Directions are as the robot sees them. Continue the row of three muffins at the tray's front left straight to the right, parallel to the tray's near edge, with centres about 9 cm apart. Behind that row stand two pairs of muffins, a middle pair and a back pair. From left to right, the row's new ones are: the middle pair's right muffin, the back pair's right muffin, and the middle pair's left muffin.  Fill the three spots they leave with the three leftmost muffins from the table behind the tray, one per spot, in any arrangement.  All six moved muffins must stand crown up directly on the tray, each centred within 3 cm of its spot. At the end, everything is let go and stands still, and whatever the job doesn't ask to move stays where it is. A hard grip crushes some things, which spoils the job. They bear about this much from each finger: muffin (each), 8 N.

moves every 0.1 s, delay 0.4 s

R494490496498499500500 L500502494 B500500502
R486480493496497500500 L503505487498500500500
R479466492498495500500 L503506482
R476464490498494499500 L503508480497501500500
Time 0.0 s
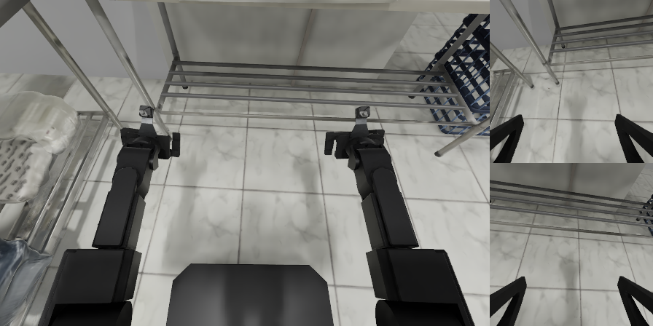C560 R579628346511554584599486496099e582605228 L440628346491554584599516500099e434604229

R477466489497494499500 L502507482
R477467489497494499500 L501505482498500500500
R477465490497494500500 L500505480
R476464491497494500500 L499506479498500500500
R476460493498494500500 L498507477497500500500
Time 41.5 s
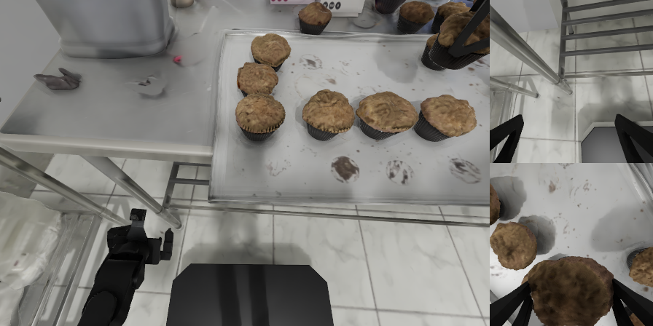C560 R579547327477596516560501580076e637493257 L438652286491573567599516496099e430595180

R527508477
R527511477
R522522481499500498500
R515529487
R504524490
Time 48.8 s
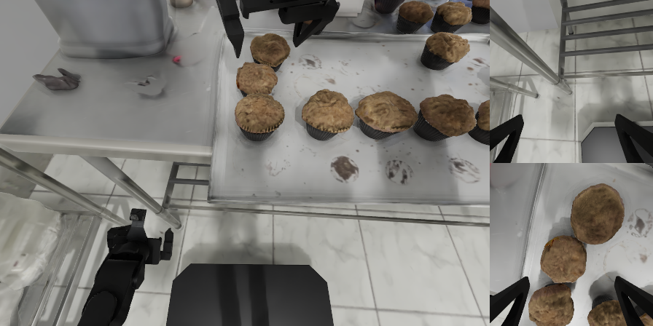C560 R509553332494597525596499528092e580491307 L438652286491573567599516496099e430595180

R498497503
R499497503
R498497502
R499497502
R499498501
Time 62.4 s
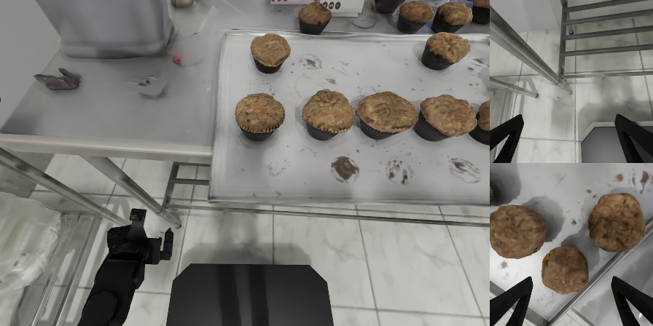C560 R625554313485597520578500562085e647506228 L438652286491573567599516496099e430595180

R483500530501516499500
R484502529500516499500
R484502529500516500500
R484502530501516500500
R485502530501517501500
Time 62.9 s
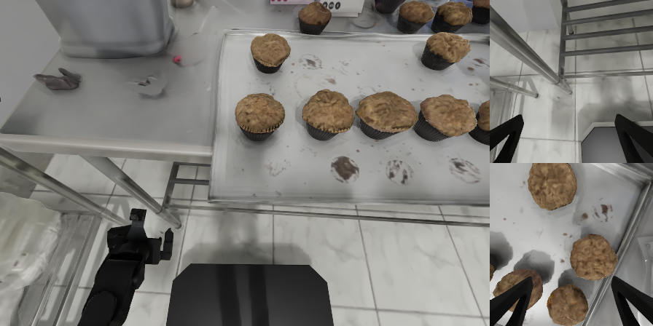C560 R619549330492596528595499532085e644501240 L438652286491573567599516496099e430595180

R487502531500518501500
R488500532500518500500
R488499533501518500500
R487498533502518501500
R488499533502519501500
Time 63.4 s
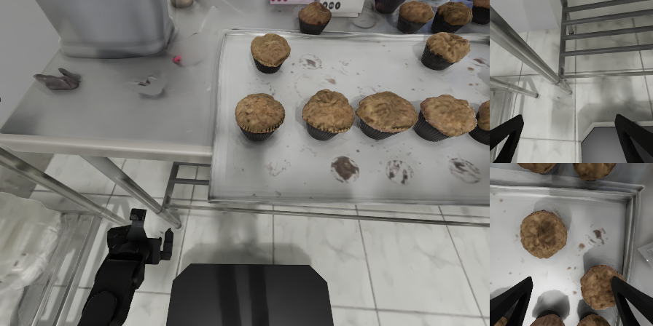C560 R613550344501595531600497504085e639496255 L438652286491573567599516496099e430595180

R488499533501519501500
R487498534501519502500
R488498535502520502500
R490498534502520501500
R490499532501519501500
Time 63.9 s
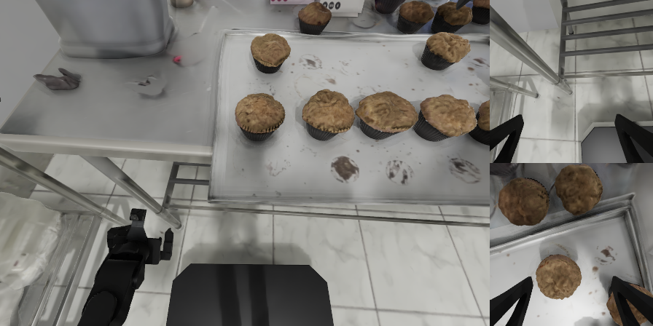C560 R608551359512594530595497470085e628493274 L438652286491573567599516496099e430595180

R494498521501512502500
R496498518502511502500
R500499516501513502500
R497500518501512501500
R492500515501509501500
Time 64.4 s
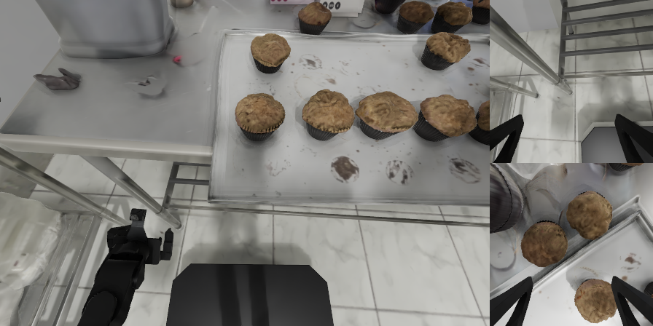C560 R602551376522594526580498440085e609494293 L438652286491573567599516496099e430595180

R495500512500506502500
R499500509500505502500
R500499508501504501500
R498500507500503501500
R497501507500503502500
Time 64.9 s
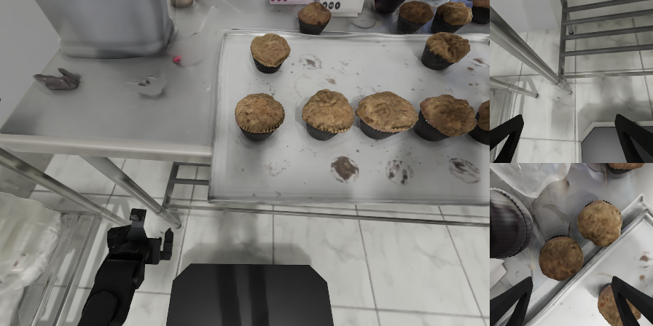C560 R600551383526593524569499428085e598495301 L438652286491573567599516496099e430595180

R497500508500503501500
R498501505
hold
hold
R502501499
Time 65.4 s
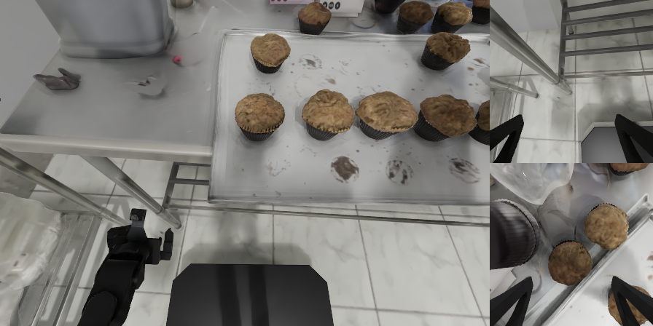C560 R599551387527594523566500425085e592496304 L438652286491573567599516496099e430595180

R502501499
hold
R504511500500502501500
R507521501
R505529500
R501525499
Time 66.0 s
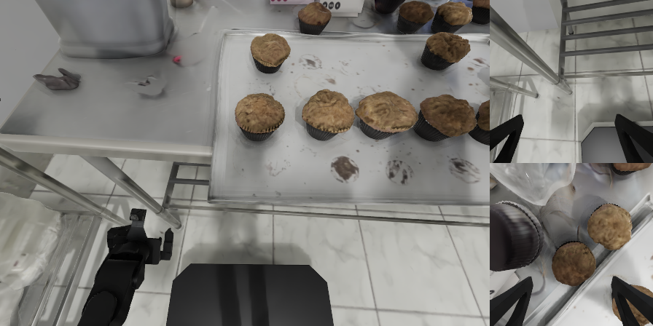C560 R598551388527594523565500424085e590496305 L438652286491573567599516496099e430595180

R500518499
R501513500
R501511499
R501510499
R502507499500501502500
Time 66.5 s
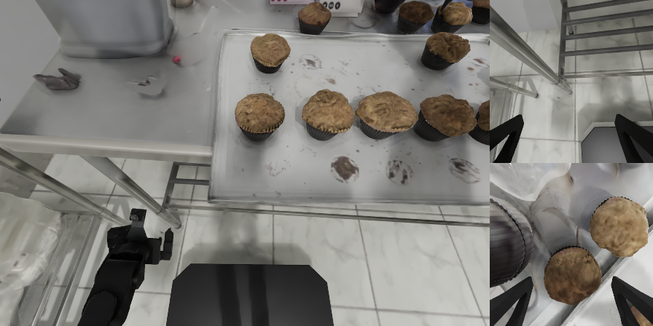C560 R600561388527594522564499423085e591503306 L438652286491573567599516496099e430595180

R502506499500501502495
R503506500501501501495
R502507500501501501495
R501506499
R502503499
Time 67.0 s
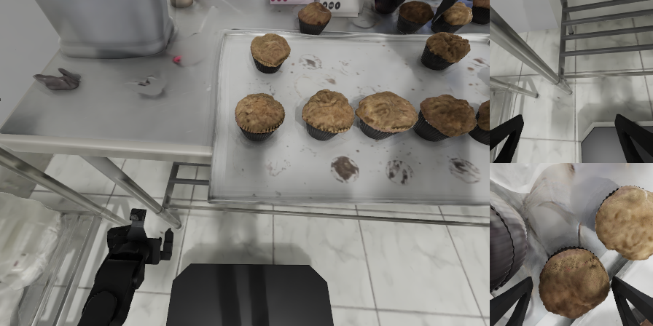C560 R599566388527594522564500423085e591506307 L438652286491573567599516496099e430595180

R502499500
R502498500
R503498499
R502498499
R502499500
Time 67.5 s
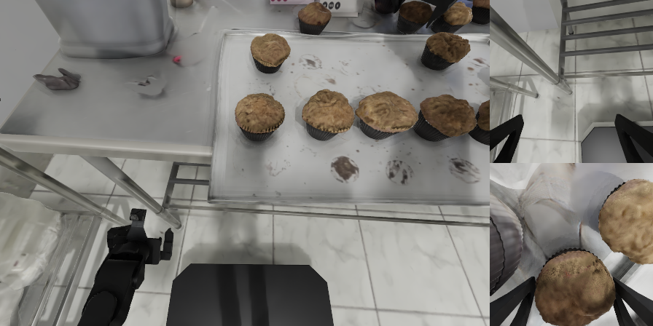C560 R599569388527594522564500423078e591508307 L438652286491573567599516496099e430595180

hold
R498499500
R498499500
hold
R499499500500500500495
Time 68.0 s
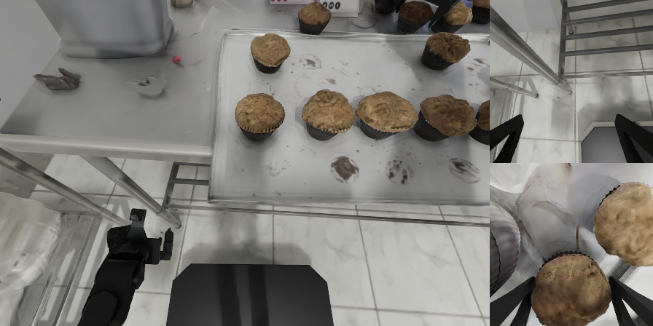C560 R600569388526594522563501422078e592508307 L438652286491573567599516496099e430595180

R499499501500500500495
R499499500500500500495
R499499500500500500495
R499500500500499500495
R500500501500500500495
R500500500500500500495
R500499500500500500495
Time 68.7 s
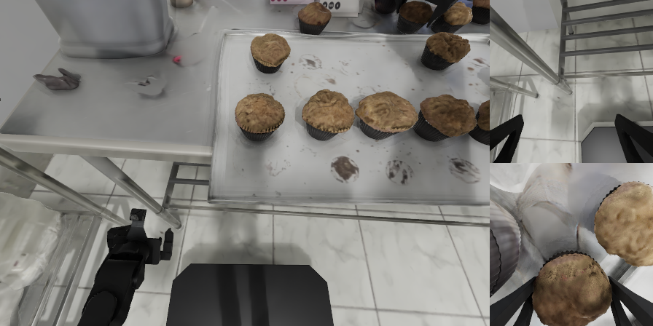C560 R600569388526594522563501422072e592508307 L438652286491573567599516496099e430595180

hold
hold
hold
hold
R500494500
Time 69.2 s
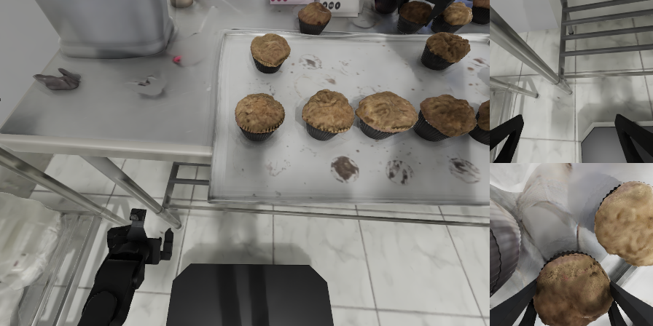C560 R600569388526594522563501422064e592508307 L438652286491573567599516496099e430595180

R500489500
R501477501
R501468502
R501460503
R502459503501499498500
R502464503501499497500
R501469503502499497500
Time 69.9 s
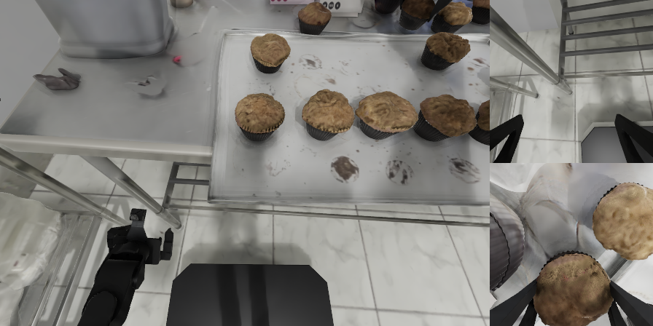C560 R600565388524595521563501422064e592505306 L438652286491573567599516496099e430595180

R501483502501500497500
R502492502
R501498502
R501498502
R501499501
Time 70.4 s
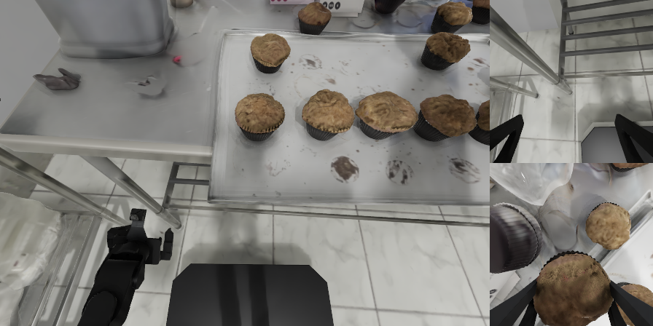C560 R599550388523595522564502423064e590496305 L438652286491573567599516496099e430595180

R502499501
hold
hold
hold
R493500493500496500500
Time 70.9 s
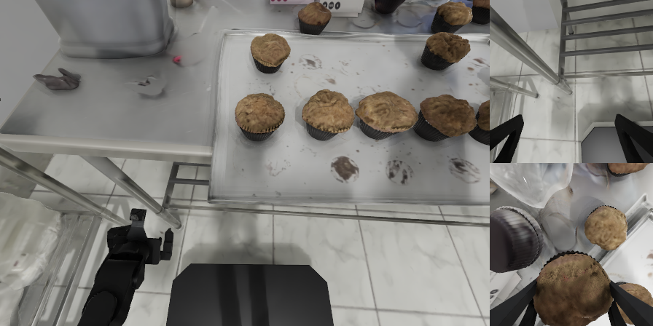C560 R600549388525594522563501423064e589495305 L438652286491573567599516496099e430595180

R484500486500493500500
R474500478500487501500
R470497476500484502500
R468497475500483502500
R467498474500484501500
